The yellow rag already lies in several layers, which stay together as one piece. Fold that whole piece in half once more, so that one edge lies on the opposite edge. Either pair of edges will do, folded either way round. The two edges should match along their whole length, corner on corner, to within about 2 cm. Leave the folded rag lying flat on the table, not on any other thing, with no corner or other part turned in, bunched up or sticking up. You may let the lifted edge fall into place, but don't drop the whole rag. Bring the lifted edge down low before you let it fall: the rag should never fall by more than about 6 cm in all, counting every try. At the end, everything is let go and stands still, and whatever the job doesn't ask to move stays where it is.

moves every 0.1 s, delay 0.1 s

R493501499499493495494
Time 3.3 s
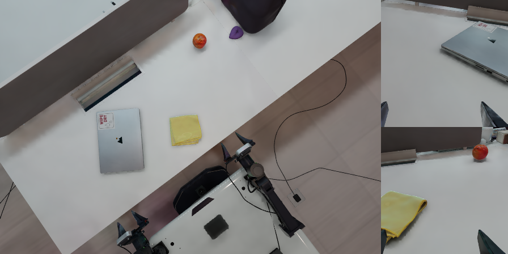C586 R549755255444517581583511555088 L425760163440526575575486565088

R486502499498487490494
R481498498500481489491
R480494498501480489494
R480496497501480489491
R480496497501480488493
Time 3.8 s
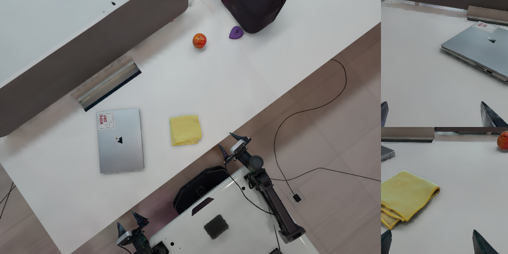C586 R545757255434530569573503569079 L425760163440526575575486565088

R481498497501480488490
R481499497500480488493
R482501496499480488491
R482501496499480488493
R482502496499480487490
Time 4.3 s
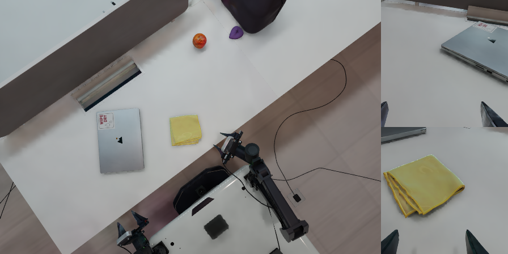C586 R535758254424547544546492588064 L425760163440526575575486565088

R482503495499480487493
R483503495499480488491
R483503494498480488494
R484502494498482489491
R487502494498484490493
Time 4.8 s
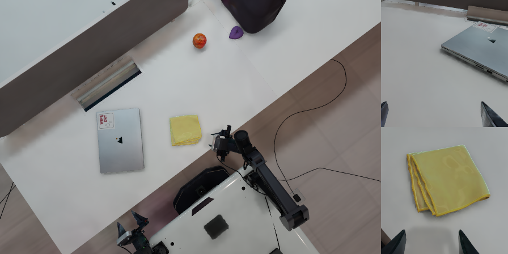C586 R527759254426564520517488598051 L425760163440526575575486565088

R490502495498487492500
R495502496499492495500
R496501496499493496494
R495501497499492495494
R493501498499491494500
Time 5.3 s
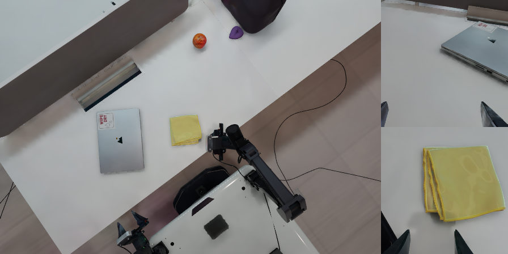C586 R523759253430572507499489599042 L425760163440526575575486565088

R494502497499491493500
R496501497499493495500
R499500497499497497500
R500500498
hold
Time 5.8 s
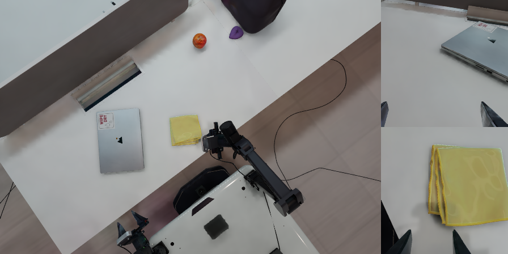C586 R521760253435576500489490599041 L425760163440526575575486565088

hold
hold
hold
hold
hold
hold
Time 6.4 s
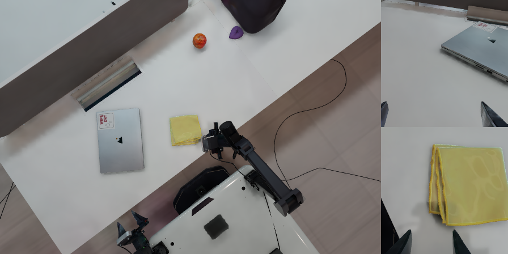C586 R521760252436577500489491599041 L425760163440526575575486565088

hold
R491511498
R481523497
R482522499
R481521501
R478523501
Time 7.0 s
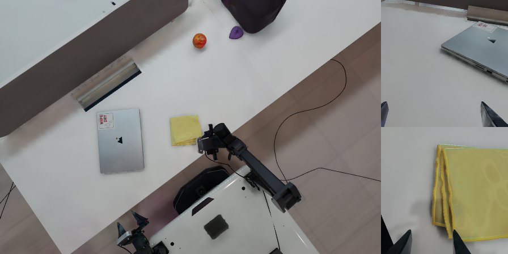C586 R515767251436577498487491599041 L425760163440526575575486565088

R482521500
R484517502501501501500
R485516502
R486517501
R488513501
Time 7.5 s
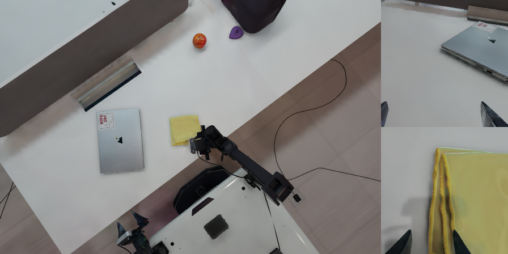C586 R507776250436577498487491599041 L425760163440526575575486565088

R491509502
R496508501
R499508501
R500509501
R500509501
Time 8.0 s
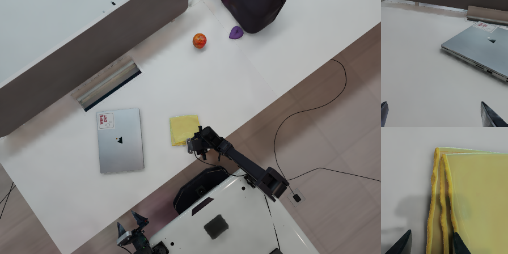C586 R505781250436577499487491599041 L425760163440526575575486565088

R500506501
R502507500
R502510500
R503509500499501499460
R504507499499501499460
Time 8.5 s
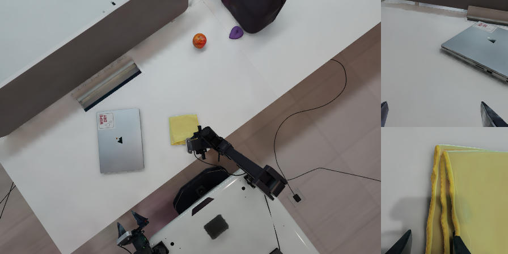C586 R503782251434575500487489599034 L425760163440526575575486565088

R506507496498500498473
R508509498499501496491
R507508499499502496491
R507508499499502496491
R506507499499501497491
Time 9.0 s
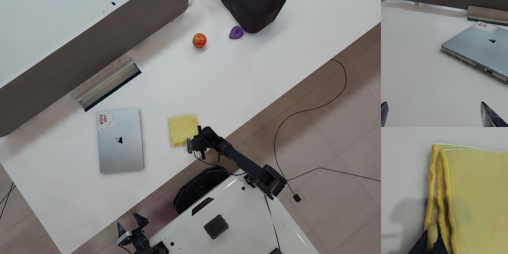C586 R503782250433574499487490599009 L425760163440526575575486565088

R505506499
R504504499
R503504499
R503503499
R503503500
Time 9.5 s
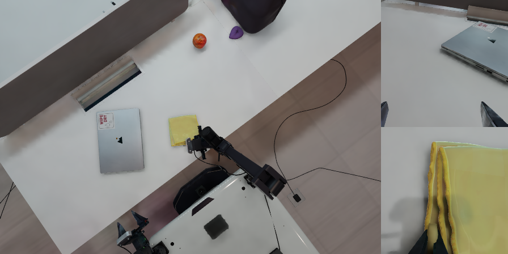C586 R504783250434575499487490599009 L425760163440526575575486565088

R502502500
R502502500
R502502500
R502502500
R502502500
hold
R501482502499500499491
R501464504497500499491
R497451509496500500491
R487441515496498506491
R483443523497497508491
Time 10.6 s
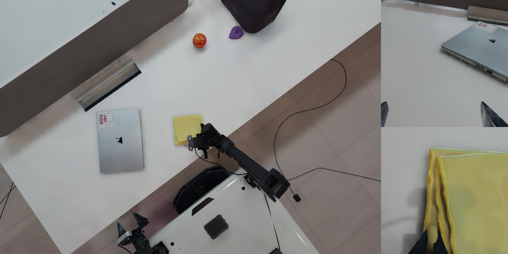C586 R508775253442582497491497600009 L425760163440526575575486565088

R483447527496496509491
R483460527496496509491
R483468526496496509491
R482476526496496509491
R482479528497496510491
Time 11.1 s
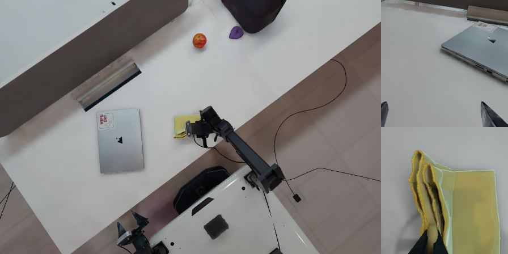C586 R506763266443582491492505600009 L425760163440526575575486565088

R482486528497496510491
R482490528498497510491
R481495527498497510491
R481498527498497510491
R482502525498497509491
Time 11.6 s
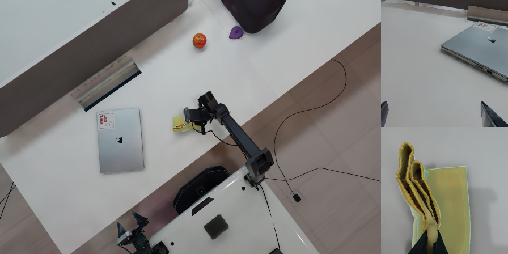C586 R504766279444581484492513599009 L425760163440526575575486565088

R483501522499497509491
R483494516500497510491
R483491514501497511491
R484492515501498510491
R485493515502498509491
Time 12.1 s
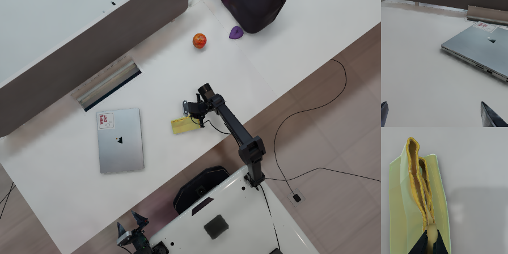C586 R503773286444580478491520597009 L425760163440526575575486565088

R486493514503498508491
R487493513504498508491
R487494512503499507491
R488495511502499507491
R488495510501498507491
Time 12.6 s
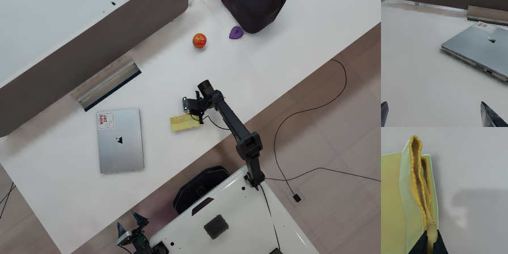C586 R502775289442578476491523597009 L425760163440526575575486565088

R488495510502498506491
R488493508503498506491
R489491507504498506491
R489491507505499506491
R489491507505499507491
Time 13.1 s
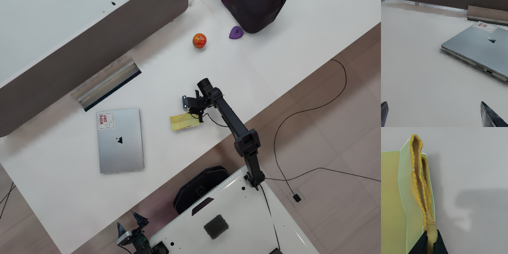C586 R502776290442577474491526596009 L425760163440526575575486565088

R489491507505499507491
R489490507505499506491
R490490506505499505491
R493491505504499504491
R496493503502499503491
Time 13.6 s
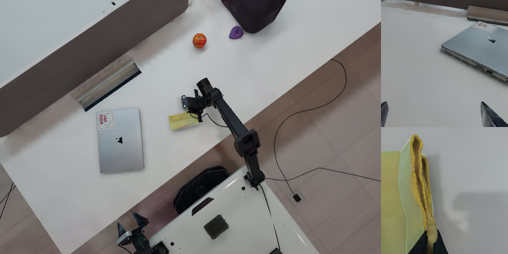C586 R500776291440576475490523597009 L425760163440526575575486565088

R497494501
R498495500
R499497499
R499497498
R499498498
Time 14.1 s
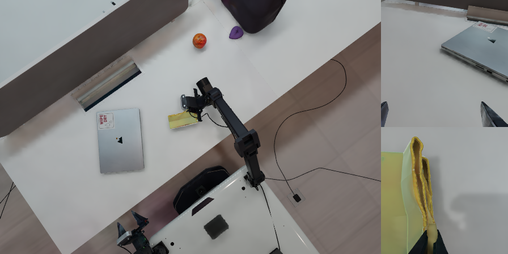C586 R499775292439576477489521597009 L425760163440526575575486565088

R499498498
R500499499
hold
hold
hold
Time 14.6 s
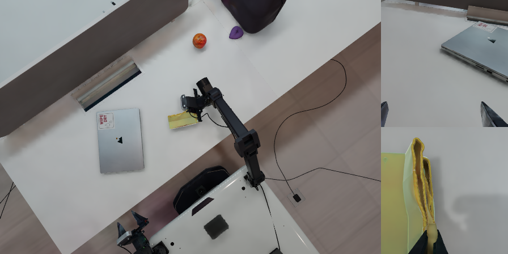C586 R499775292439575476488521597009 L425760163440526575575486565088

hold
R500500503500500500514
R499500505500500501511
R499498507500500500521
R500499507499500499513
R501487505500500499524
R502476502502501499518
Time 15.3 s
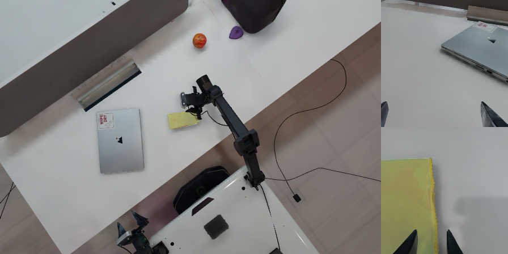C586 R498771294438575477488520597033 L425760163440526575575486565088

R509467489505501500530
R517462476508501500522
R516472477508500500533
R512487484506500499523
R509500488503501498513
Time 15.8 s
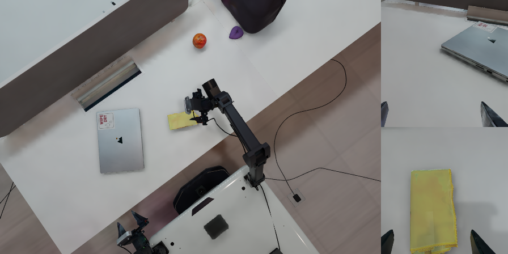C586 R503755287436575483487512598080 L425760163440526575575486565088

R508501491503501498500
R505498494504501499500
R505499496503501499500
R505500496
R504501497502501498500
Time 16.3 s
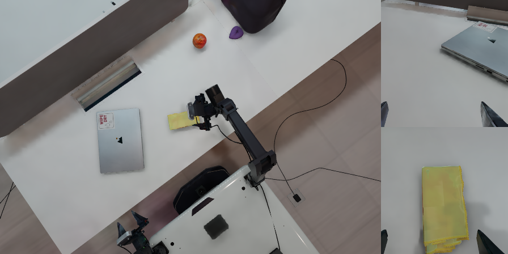C586 R506753282436575485487508599087 L425760163440526575575486565088

R504501497
R504501497
R503502498
R502504501
R501505502
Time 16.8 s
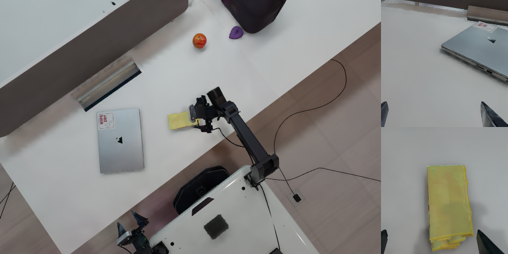C586 R507752279436576486487507599087 L425760163440526575575486565088

R502505502
R502504502
R501504503
R500503502
R500502501
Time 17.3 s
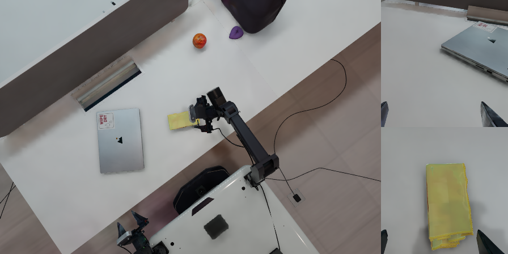C586 R507753280437576487488507599087 L425760163440526575575486565088

hold
hold
hold
hold
hold
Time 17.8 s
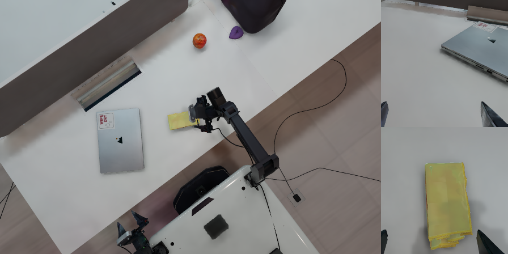C586 R507753280437577487488507599087 L425760163440526575575486565088

hold
hold
hold
hold
hold
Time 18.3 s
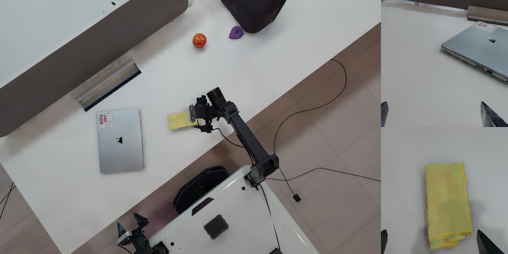C586 R507753280437577487488507599087 L425760163440526575575486565088

hold
hold
hold
hold
hold
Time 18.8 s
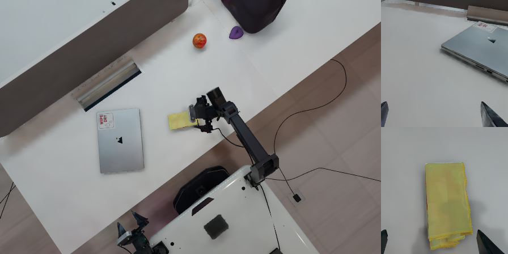C586 R507753280437577487488507599087 L425760163440526575575486565088

done
